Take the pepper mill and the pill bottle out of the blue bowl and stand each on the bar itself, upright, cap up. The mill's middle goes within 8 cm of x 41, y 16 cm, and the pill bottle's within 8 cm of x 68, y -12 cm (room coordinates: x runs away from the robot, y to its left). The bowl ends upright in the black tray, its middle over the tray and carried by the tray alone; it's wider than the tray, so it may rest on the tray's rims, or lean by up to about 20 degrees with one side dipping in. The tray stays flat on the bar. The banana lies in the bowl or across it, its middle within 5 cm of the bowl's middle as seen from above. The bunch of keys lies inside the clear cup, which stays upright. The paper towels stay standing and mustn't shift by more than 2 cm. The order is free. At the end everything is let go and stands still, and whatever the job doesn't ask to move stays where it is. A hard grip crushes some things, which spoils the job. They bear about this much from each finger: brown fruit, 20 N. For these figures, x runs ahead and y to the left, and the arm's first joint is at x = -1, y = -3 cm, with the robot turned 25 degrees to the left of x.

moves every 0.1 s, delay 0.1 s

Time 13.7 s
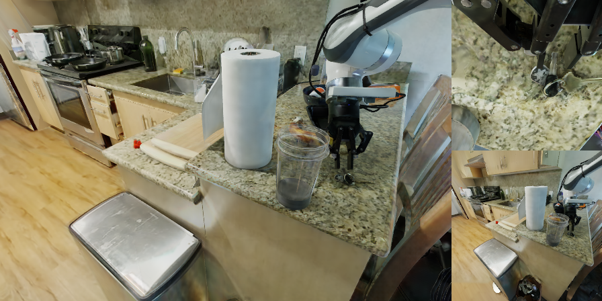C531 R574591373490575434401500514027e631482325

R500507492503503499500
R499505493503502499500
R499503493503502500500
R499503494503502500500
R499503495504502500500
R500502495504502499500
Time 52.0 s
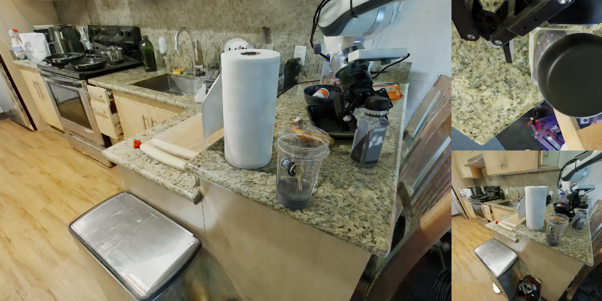C531 R594572388514569429402500481088e624491333

R495485535502502499500
R494488545505503499500
R493492547506505498500
R493499550511507498500
R493504551515510498500
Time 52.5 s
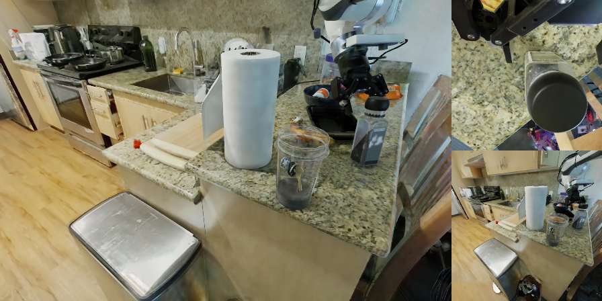C531 R594565401511575435401501485088e624494338

R494508553518512498500
R495509555521513498500
R496509555522513498477
R496509554522513498477
R497507552522514498479
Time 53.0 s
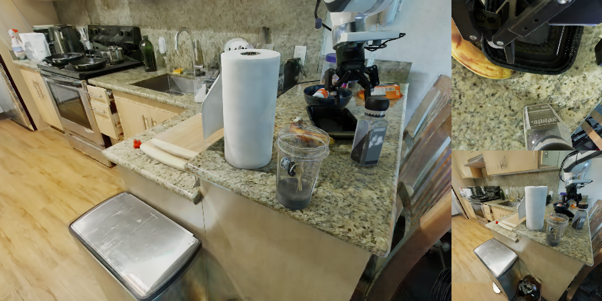C531 R594567421505589455400505500075e625496340

R497506550523514498489
R498506548523513498500
R499506545523513498500
R501506543522513497500
R503507542522513497500
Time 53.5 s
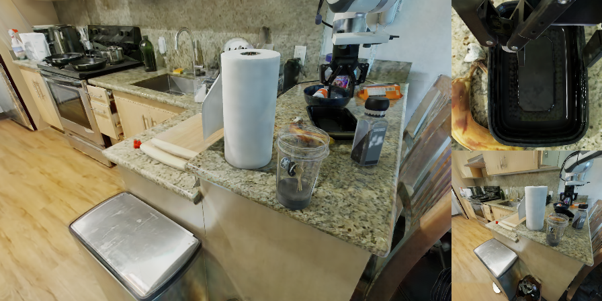C531 R592568442500598482402503519064e625495339

R505507542522513496500
R505507542522513496500
R506506541522513496500
R506506542522513496500
R506506543523512496500
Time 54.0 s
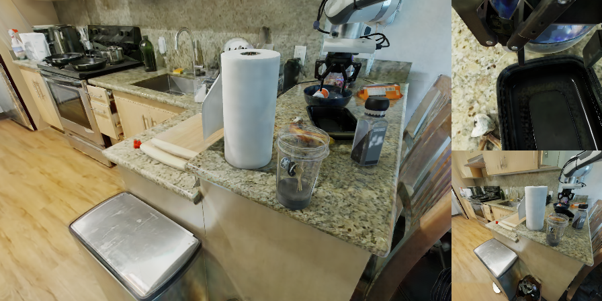C531 R593569461501599510407497536064e623495337

R506507544523512496500
R506509545523512496500
R505510543521512495500
R504509533516509495500
R504508529514508495500
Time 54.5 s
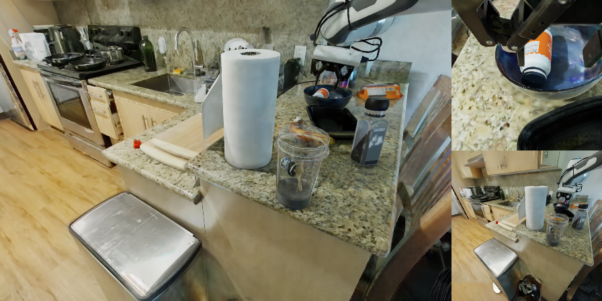C531 R594569476505593535413487548064e620496337

R503505527513506495500
R503503526512506495500
R503503523511505495500
R501503520509504495500
R500502518508503496500
